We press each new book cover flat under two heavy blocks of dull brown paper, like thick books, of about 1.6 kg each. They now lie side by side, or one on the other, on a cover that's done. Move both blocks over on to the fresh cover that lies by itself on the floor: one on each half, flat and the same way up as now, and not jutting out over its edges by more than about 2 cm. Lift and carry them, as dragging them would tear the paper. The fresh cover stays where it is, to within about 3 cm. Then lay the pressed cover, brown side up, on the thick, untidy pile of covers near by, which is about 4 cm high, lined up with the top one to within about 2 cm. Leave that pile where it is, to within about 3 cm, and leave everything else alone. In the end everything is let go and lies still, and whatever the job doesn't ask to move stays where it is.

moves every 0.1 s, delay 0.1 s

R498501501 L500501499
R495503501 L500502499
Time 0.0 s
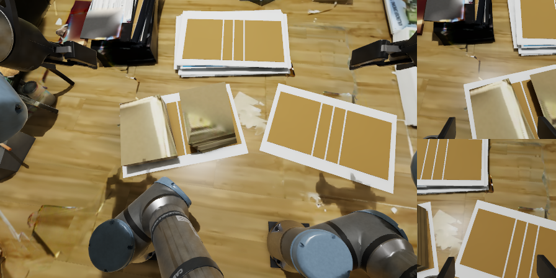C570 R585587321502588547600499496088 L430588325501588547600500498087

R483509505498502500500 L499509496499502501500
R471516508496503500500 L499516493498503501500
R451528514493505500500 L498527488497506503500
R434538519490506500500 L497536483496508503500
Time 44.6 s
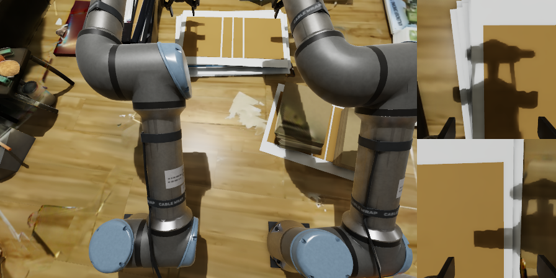C570 R579655437494600500600506493088 L472655444506600500600494494088

R500496500 L500498500
R500498500
hold
hold
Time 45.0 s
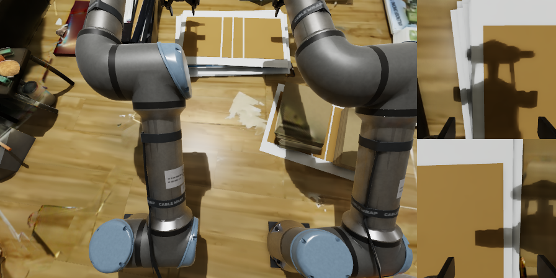C570 R579654437494600500600506493088 L472654444506600500600494494088

hold
hold
hold
hold
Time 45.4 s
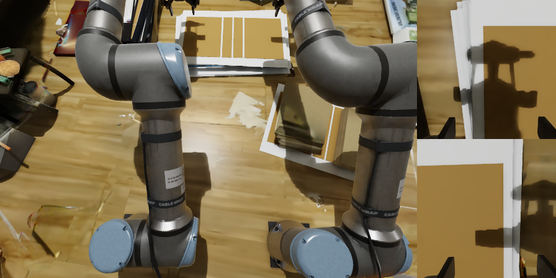C570 R579654437494600500600506493088 L472654444506600500600494494088

hold
hold
hold
hold
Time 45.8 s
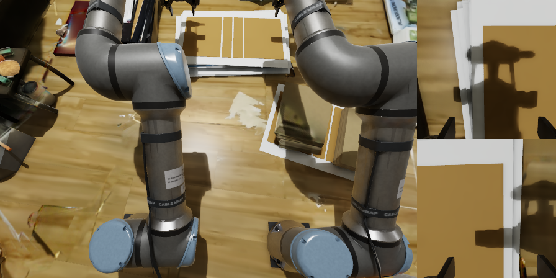C570 R579654437494600500600506493088 L472654444506600500600494494088

hold
hold
hold
hold
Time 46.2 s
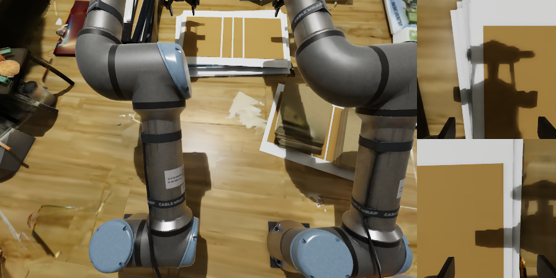C570 R579654437494600500600506493088 L472654444506600500600494494088

done
